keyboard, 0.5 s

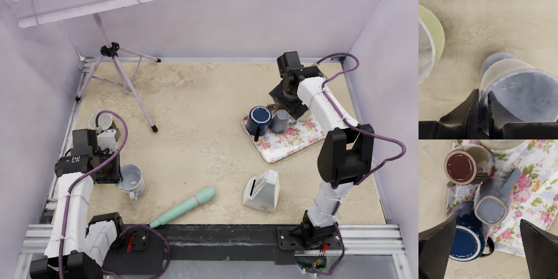R 271 830 568, 30 88 37, 63 10 -77, 74. L -284 861 322, 14 91 39, 99 -14 -2, 7. Camera 966, 0 88 47, 100 0 0

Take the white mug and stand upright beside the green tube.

L> d1 f1 s1 x7
